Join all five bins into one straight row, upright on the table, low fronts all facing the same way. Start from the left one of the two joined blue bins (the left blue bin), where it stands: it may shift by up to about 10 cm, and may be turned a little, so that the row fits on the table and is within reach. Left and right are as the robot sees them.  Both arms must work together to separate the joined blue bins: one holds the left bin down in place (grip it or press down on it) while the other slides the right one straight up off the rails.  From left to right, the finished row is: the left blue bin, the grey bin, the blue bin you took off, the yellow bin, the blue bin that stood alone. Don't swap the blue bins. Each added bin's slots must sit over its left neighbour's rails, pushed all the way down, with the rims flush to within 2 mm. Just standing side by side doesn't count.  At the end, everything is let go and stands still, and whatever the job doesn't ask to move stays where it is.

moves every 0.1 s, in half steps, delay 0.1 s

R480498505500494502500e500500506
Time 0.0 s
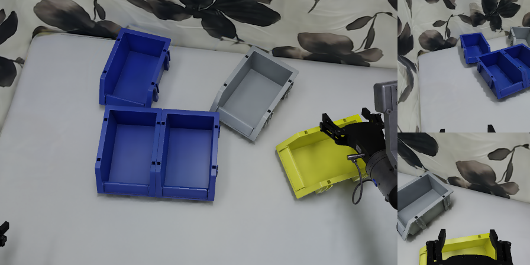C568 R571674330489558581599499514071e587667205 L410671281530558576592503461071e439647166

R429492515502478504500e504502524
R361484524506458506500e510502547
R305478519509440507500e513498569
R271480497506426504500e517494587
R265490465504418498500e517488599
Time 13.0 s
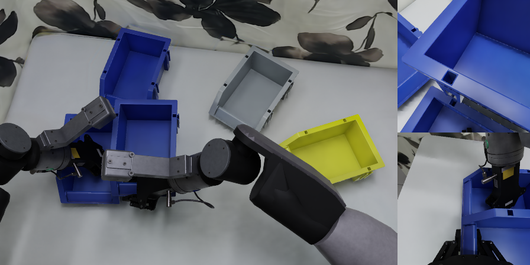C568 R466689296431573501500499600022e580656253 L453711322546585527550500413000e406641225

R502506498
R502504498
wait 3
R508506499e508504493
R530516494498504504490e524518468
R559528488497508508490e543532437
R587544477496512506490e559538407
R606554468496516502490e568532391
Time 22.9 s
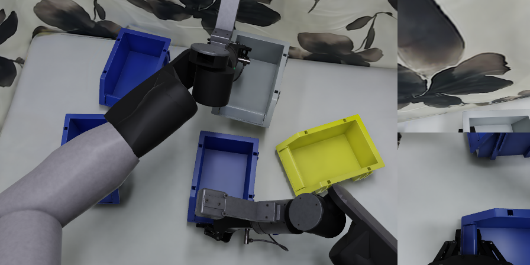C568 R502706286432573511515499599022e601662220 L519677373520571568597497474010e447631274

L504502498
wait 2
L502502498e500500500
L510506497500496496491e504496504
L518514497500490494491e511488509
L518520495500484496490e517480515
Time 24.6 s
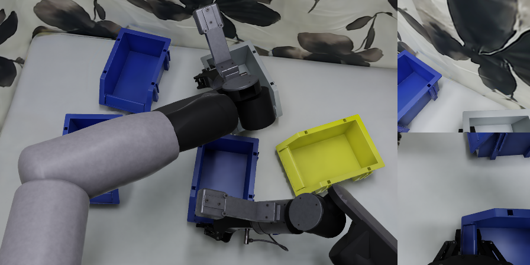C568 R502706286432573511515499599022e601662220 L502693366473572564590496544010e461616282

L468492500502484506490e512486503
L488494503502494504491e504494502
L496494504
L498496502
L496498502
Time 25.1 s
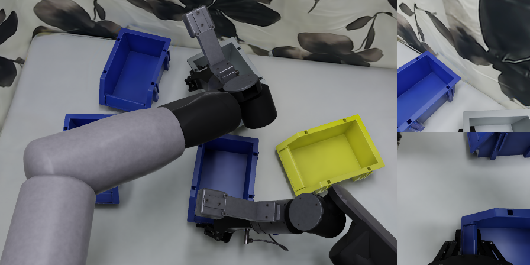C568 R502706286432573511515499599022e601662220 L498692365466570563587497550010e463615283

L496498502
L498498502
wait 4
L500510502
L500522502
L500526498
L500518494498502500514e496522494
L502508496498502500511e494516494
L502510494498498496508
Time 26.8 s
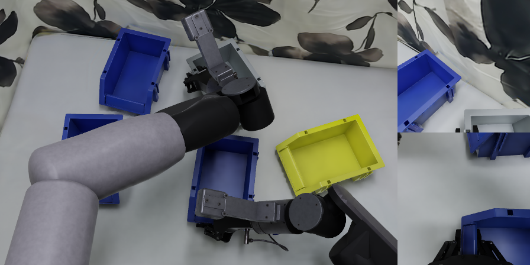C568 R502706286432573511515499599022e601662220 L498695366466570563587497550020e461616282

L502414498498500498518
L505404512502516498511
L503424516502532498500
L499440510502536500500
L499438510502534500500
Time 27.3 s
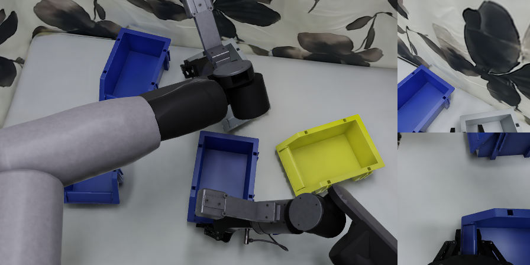C568 R502706286432573511515499599022e601662220 L499678367479571567594497534037e452608283

L498460506502520500500
L494482504
hold
hold
hold
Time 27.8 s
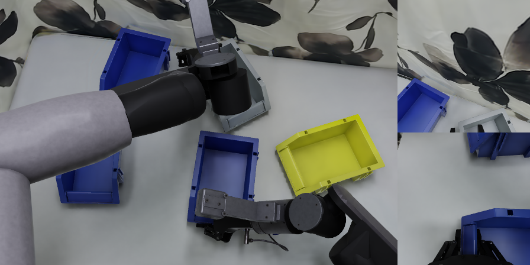C568 R502706286432573511515499599022e601662220 L499674367485571569597496525037e444604283

L503496508502504500500e498500500
L508492521504518500500e484502495
L513488535506532498500e467506490
L513488537508542497500e453510485
L508496525504548500500e446512480
L498504506498548502500e442512476
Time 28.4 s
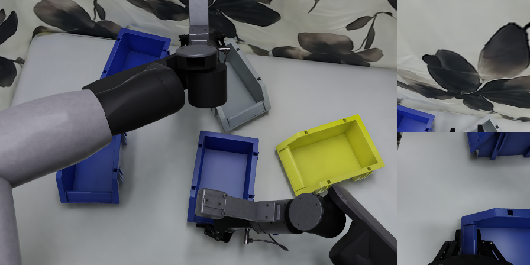C568 R502706286432573511515499599022e601662220 L504670375509567574600495492037e437605280

L489510493494544502500e444512474
L483516481492538503500e450510474
L476518478492528503500e460508479
L483512483494516502500e475504486
L491506493e492502495
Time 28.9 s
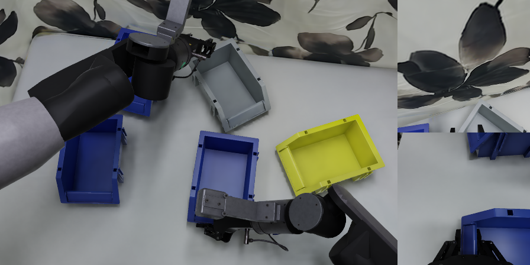C568 R502706286432573511515499599022e601662220 L500673372529571564592497462037e427606275

hold
hold
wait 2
L500500502e500502500
L505496512502504498500e502502502
L512490523506508496500e506506502
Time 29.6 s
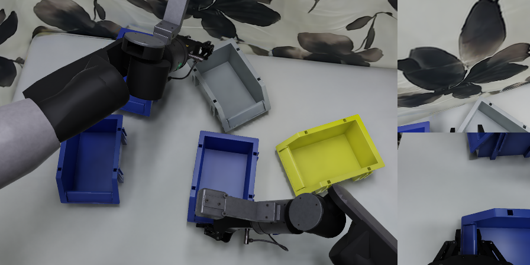C568 R502706286432573511515499599022e601662220 L501673372531571564591496460037e426607275

L514486531510512495500e508508503
L519486535512516493500e510510503
L519486537512518493500e512514505
L517490535510520495500e514516505
L514494529508524497500e516516505
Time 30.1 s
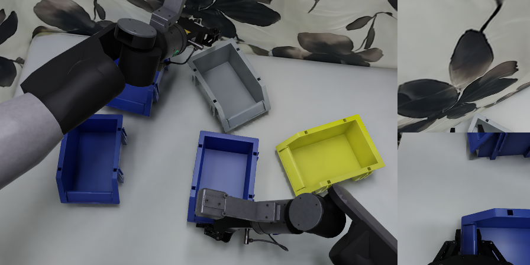C568 R502706286432573511515499599022e601662220 L506669380545562564583497444037e429610276

L508502523506524500500e516518505
L501512516504524502500e516518505
L498524504500526504500e516518503
L492532495496526506500e516518503
L485538489494524506500e516518503
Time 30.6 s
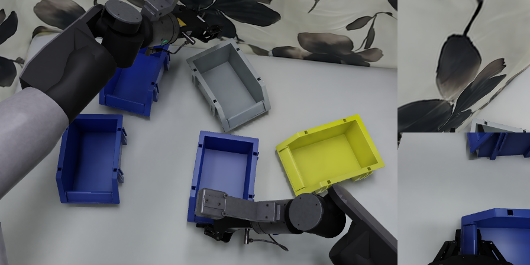C568 R502706286432573511515499599022e601662220 L508673382558563551566501424037e433614277

L481542483492520507500e514518501
L478546478490518507500e514516501
L480542475488516507500e514512501
L480536477490512507500e512510501
L485526483492508505500e508508501
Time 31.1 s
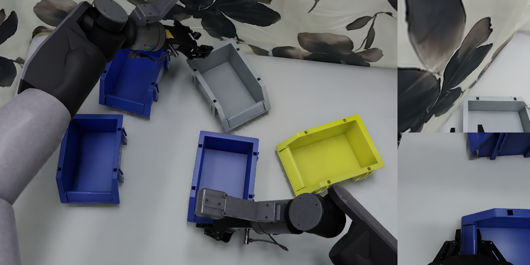C568 R502706286432573511515499599022e601662220 L503683376561571535551498414037e436617277

L489516491494504502500e506506502
L496506498e504502502
hold
hold
hold
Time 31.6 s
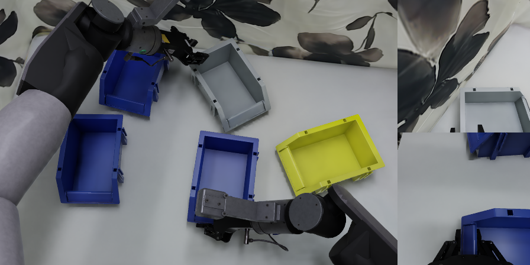C568 R502706286432573511515499599022e601662220 L501685374561572532550497413037e438618277

hold
L504510506500502500491
L511520509500502500491
L513526511500500500494
L513528509
L511524507
L506526504
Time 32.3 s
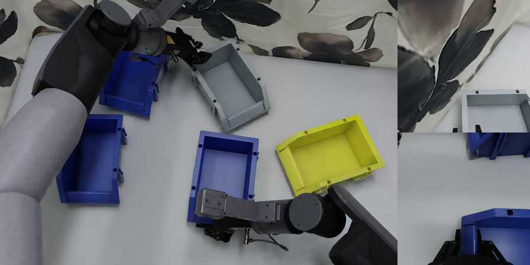C568 R502706286432573511515499599022e601662220 L505690377562571532549496413029e445620279

L500530502
L498534498
L500522498
L500510498500502502471
L500504500500502502471
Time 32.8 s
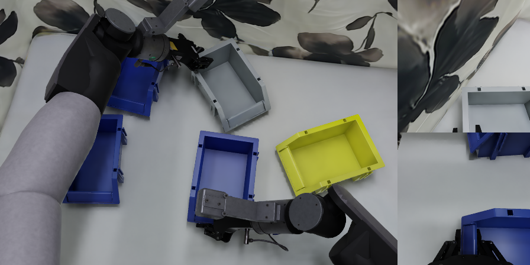C568 R502706286432573511515499599022e601662220 L505695377562572532549497413017e450622279

L498502500500500500484
L500500500500500500490
L500500500500500500490
L500500500500500500490
L500482500
L500464500
L500436502
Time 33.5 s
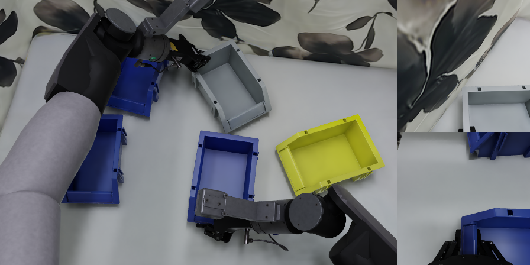C568 R502706286432573511515499599022e601662220 L504694376561573531549496413011e447620279

L502414506
L502406506
L502406506
L502406506
L502406506
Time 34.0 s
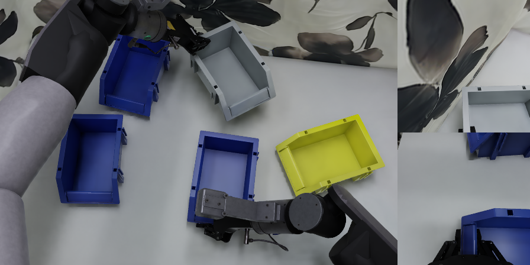C568 R502706286432573511515499599022e601662220 L504674377561573531549496413011e439614279

L504440504
L502474504
L502494500
L502496500
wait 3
L489498491502506500490e488498495
L459500461504522500490e454494481
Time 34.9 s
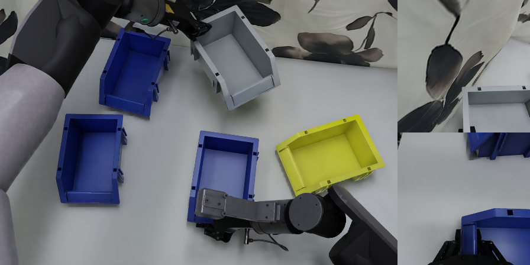C568 R502706286432573511515499599022e601662220 L505666376563571531547497412011e433609277

L417510414506540500490e417490460
L386524370504552502490e391486440
L372536339498556506490e392484428
L386536340494548506490e413484430
L422524390494530502490e444488450
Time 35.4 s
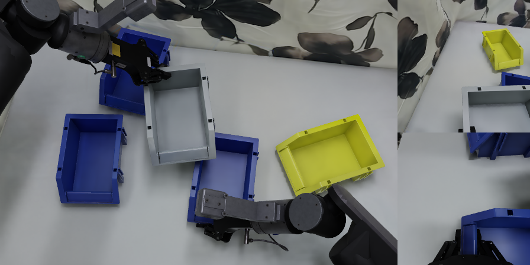C568 R502706286432573511515499599022e601662220 L480671343570571501504498400011e415607267

L464510453498512502490e478494480
L491502491
hold
hold
hold
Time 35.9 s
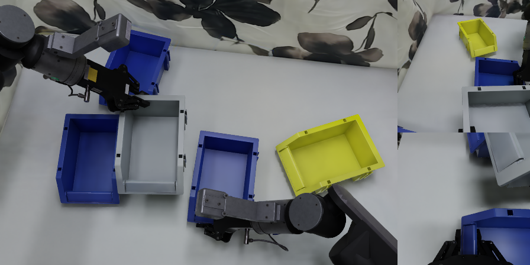C568 R502706286432573511515499599022e601662220 L476673337569572497499497400011e410607262

L496518502e506508504
L494552502e513522509
L492564499e515526509
L496542496e510516505
L498514498
hold
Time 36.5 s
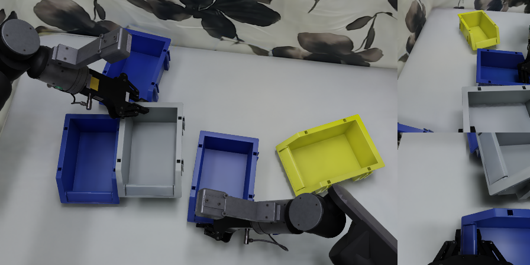C568 R502706286432573511515499599022e601662220 L475681337569572497499497400011e411609263

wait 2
L496504498
L494504498
L490504499
L490504499
L492504499
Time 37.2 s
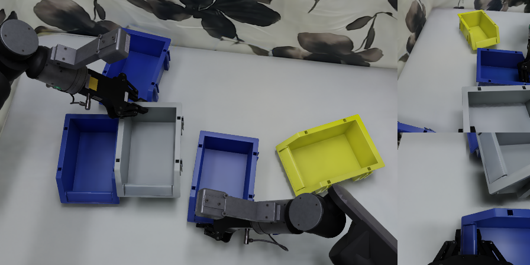C568 R502706286432573511515499599022e601662220 L473681337569572497499497400011e411609263

L494506498
L492508499e502490506
L494510496e505488508
L496510500
L500506502
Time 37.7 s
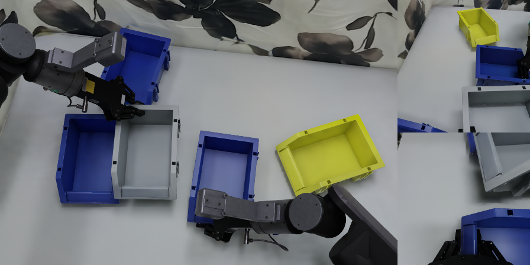C568 R502706286432573511515499599022e601662220 L472683337569572497499497400011e411608263

L500506502
L500508500
L500508498
L500510498
L500510500e507492510
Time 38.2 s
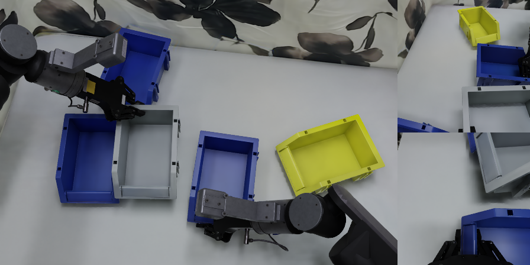C568 R502706286432573511515499599022e601662220 L472684337569572497499497400011e412608264

L500512498e509492509
L498508500
hold
hold
hold
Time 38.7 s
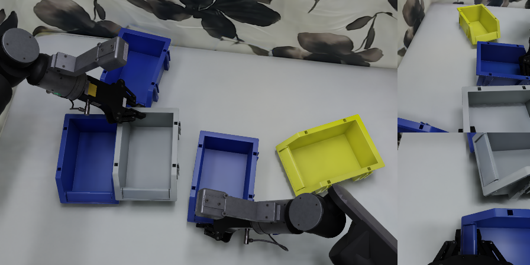C568 R502706286432573511515499599022e601662220 L472686337569572497499497400011e413608265

hold
L500508500500500498490
L500516500
L500522498500500498490
L500522498
L498522496500500498490
L500520496
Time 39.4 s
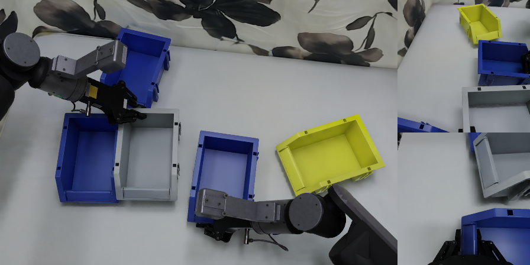C568 R502706286432573511515499599022e601662220 L472690338571571498498498400011e414610265

L498520496
L500518496500500498490
L498518496
L498516496e504496506
L500514496e504494506
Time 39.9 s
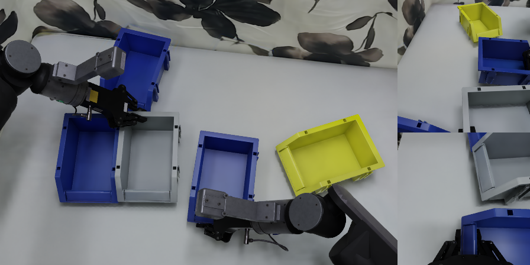C568 R502706286432573511515499599022e601662220 L472693337572569498499499400011e415611266

L498514496500500502490
L498512498
L498514498502500500490
L498516496
L498516494
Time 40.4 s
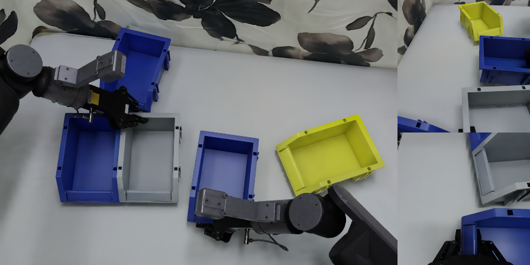C568 R502706286432573511515499599022e601662220 L472695338572569500499500400011e416612266

L498514494500502498490
L498516494
L498518494
L500518494
L500516494e504496506
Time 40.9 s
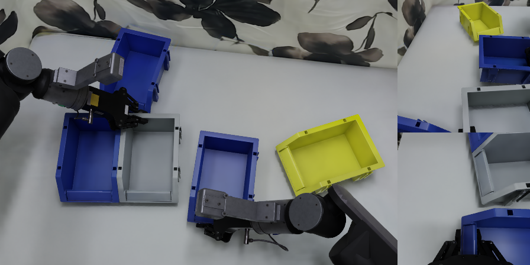C568 R502706286432573511515499599022e601662220 L472695338574568500498501400011e417613267

L497516492e502496504
L500500500500500500490
hold
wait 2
L498504498500500500514
L500502498500500500508
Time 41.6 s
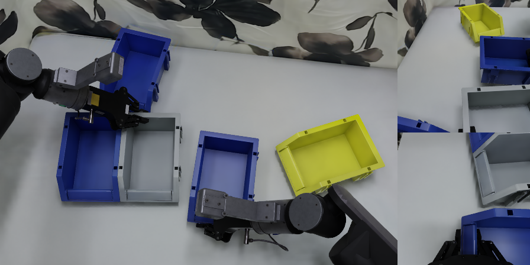C568 R502706286432573511515499599022e601662220 L473695338574567500499502400012e417612267

L500502498500500500505
hold
hold
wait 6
L500458500495500508519
L498418500489500517519
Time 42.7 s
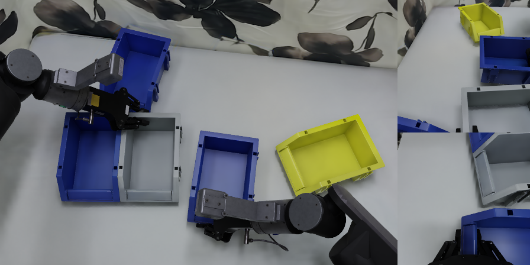C568 R502706286432573511515499599022e601662220 L472695337572569498499498400024e417611267

L501428510495500510513
L500470506
L500500496
hold
hold
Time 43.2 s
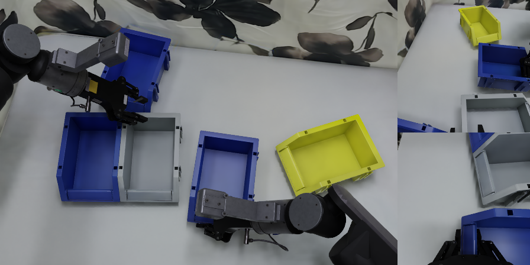C568 R502706286432573511515499599022e601662220 L473686338569572496499496400037e415605267

hold
L504500504e502502502
L523504506502498498500e504510502
L549506512504494494500e508518503
L575512512503492492500e512530505
L595514515503490490500e516540505
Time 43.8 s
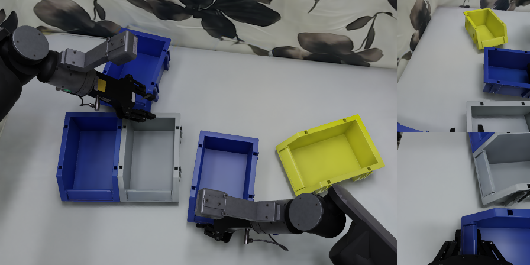C568 R502706286432573511515499599022e601662220 L480687341571571502504498400037e416608267

L609510516503488486500e520548504
L618508517503484486500e524556502
L620502521505480486500e526562498
L620492521507476483500e527566492
L608486526505472482500e529570486
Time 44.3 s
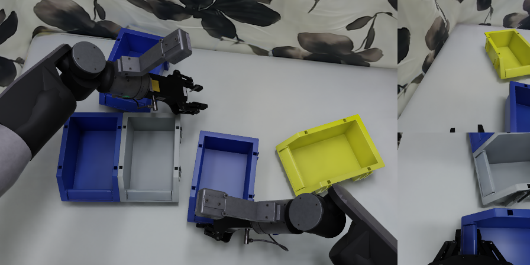C568 R502706286432573511515499599022e601662220 L508688348576562519522503403037e422621267

L590480529505468484500e531574482
L567474537505462486500e530576474
L541470539503460486500e530574468
L509472543501456488500e531572462
L477476544501452490500e529570456
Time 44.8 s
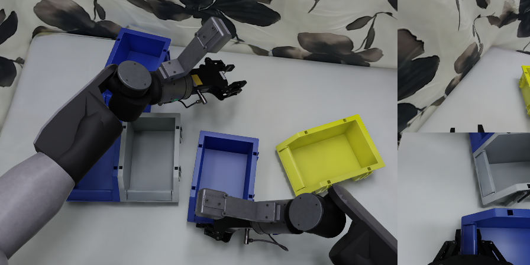C568 R502706286432573511515499599022e601662220 L521682360569553548555504417037e429639260

L449484540499448492500e528566450
L422496534498448496500e528560448
L406504525496450498500e526552448
L393512516494452498500e524546450
L388518504492456501500e522538452
